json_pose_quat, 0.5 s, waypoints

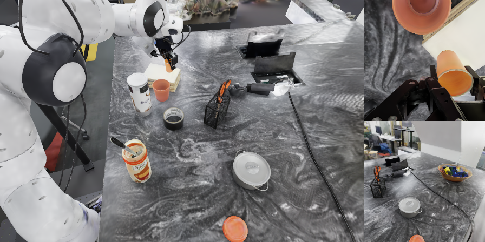R 491 463 132, 20 5 -98, -25 97 0, 40. Camera 284 -285 697, 21 59 -78, 94 -33 0
{"arm": {"position": [0.491, 0.463, 0.132], "rotation": [0.105, -0.126, 0.986, 0.013], "gripper": 0.040}}

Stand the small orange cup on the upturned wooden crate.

{"arm": {"position": [0.492, 0.495, 0.096], "rotation": [0.103, -0.202, 0.974, 0.019]}}
